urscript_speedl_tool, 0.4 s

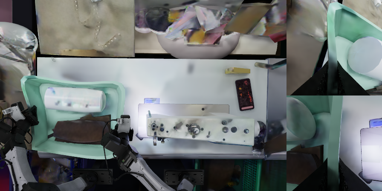R -104 1021 -171, -17 87 47, 98 21 -4, 18. L -525 1021 -95, 4 76 64, 94 -24 22, 17. Camera 1098, 1 100 -3, 100 -1 0

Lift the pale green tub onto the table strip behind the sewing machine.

speedl(in_tool([0.000, 0.001, 0.001, 0.00, -0.01, 0.00]), a=5) # right
rq_move(255) # right
speedl(in_tool([-0.001, 0.000, 0.001, 0.00, 0.00, 0.00]), a=5) # left
rq_move(255) # left
